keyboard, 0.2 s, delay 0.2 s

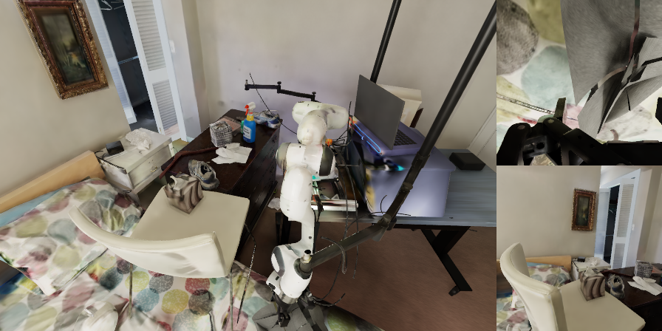R 115 1129 423, -22 97 -4, 17 0 -99, 84. Camera 902, 0 62 79, 100 0 0

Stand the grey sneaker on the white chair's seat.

> d1 r46 w7 e1
